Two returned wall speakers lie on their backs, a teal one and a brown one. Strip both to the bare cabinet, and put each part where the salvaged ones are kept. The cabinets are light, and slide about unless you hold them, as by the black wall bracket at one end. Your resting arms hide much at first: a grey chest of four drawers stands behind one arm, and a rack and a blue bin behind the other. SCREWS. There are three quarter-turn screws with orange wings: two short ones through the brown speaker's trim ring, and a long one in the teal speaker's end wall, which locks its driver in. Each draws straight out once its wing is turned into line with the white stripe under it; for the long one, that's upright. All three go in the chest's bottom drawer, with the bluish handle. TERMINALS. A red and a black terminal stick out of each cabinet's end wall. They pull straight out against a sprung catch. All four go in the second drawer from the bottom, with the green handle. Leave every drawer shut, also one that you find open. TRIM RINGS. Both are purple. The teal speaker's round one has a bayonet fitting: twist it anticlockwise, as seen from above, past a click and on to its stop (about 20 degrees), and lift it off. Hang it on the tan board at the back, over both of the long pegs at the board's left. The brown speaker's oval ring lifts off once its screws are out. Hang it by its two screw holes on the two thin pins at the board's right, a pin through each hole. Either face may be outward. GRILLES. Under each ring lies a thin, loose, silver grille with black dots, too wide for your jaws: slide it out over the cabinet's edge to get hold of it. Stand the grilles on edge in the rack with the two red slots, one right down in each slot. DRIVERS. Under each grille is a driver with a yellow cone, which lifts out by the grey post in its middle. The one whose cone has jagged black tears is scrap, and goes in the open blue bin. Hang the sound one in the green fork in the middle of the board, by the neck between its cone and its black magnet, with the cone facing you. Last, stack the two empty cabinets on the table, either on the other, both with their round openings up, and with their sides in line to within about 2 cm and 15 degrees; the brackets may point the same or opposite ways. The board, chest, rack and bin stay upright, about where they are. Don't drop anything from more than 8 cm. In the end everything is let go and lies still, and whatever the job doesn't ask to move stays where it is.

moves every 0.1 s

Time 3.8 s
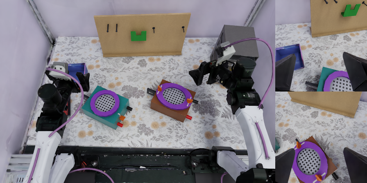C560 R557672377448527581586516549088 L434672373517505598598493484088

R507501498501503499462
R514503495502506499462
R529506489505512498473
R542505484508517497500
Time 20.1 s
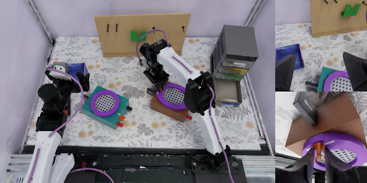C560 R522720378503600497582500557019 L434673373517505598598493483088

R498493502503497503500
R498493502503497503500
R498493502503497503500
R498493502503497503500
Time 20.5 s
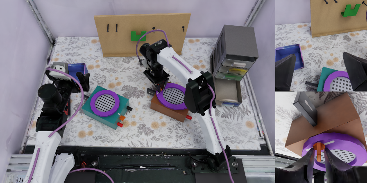C560 R522720378502600498581500558019 L434673373517505598598493483088

R498494502502498503500
R499494501
R499494501
R500495500
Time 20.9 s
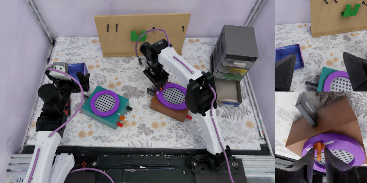C560 R521719379500600500580500560019 L434673373517505598598493483088

R501497498
R501499498
hold
hold
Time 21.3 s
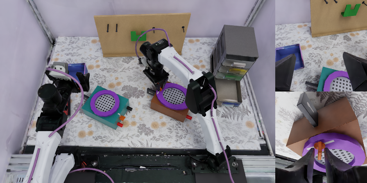C560 R521719379499600500580501560019 L434673373517505598598493483088

R500500499500510500493
R500500499500520500493
R500500499500538500495
R500500500500552500500
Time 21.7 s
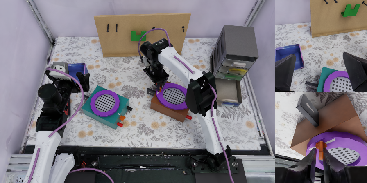C560 R520718379499600501589501545013 L434673373517505598598493483088

R502500502499563501500
R503501503499569501500
R503502502499564501500
R501502502500557500500
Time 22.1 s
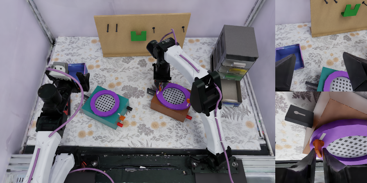C560 R522718378499600500599501490013 L434673373517505598598493483088

R500502502500543500500
R500502502500532500500
R501504502500520500500
R502504503500513499500
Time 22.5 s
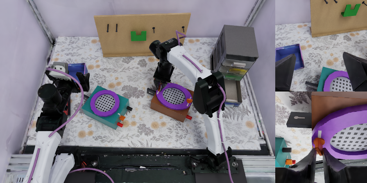C560 R521717378499600500593501463013 L434673373517505598598493483088

R502504503500508499487
R502504502500506499487
R502504502500504499493
R502504502500504499495
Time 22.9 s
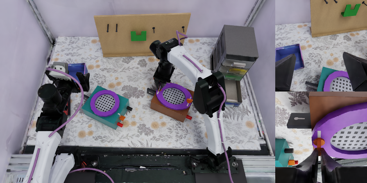C560 R521717378499600500591501459005 L434673373517505598598493483088

R502504502
R502504501
R502500500
R502497500
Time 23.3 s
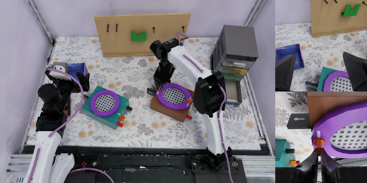C560 R521717378499600500590501457005 L434673373517505598598493483088

R503492499
R504487498499499499496
R502478500
R501470502501499500496
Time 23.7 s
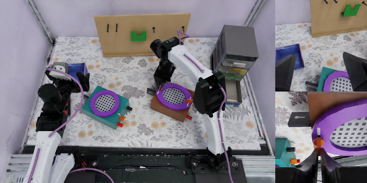C560 R521714378498600501590502457005 L434673373517505598598493483088

R501470501
R502478500
R502489498497499498496
R503497496496499497495
